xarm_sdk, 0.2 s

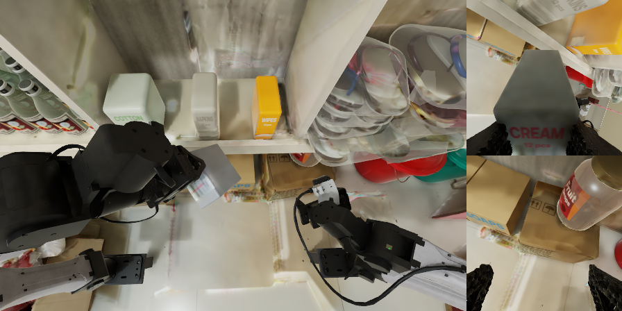R 186 -247 418, 69 10 -72, 30 -94 17, 93. L 193 77 648, 43 -47 -77, 31 -73 61, 45. Camera 51 6 1038, 40 -2 -92, -3 -100 1
right.set_servo_cartesian([185.9, -246.9, 417.5, 166.9, -42.6, 26.8])
right.set_gripper_position(843)
left.set_servo_cartesian([192.9, 76.8, 648.1, 141.8, -9.7, 30.4])
left.set_gripper_position(403)

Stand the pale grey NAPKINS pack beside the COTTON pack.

right.set_servo_cartesian([191.8, -268.0, 377.1, 167.4, -35.7, 20.7])
right.set_gripper_position(850)
left.set_servo_cartesian([210.4, 96.0, 655.9, 142.1, -21.2, 32.9])
left.set_gripper_position(0)
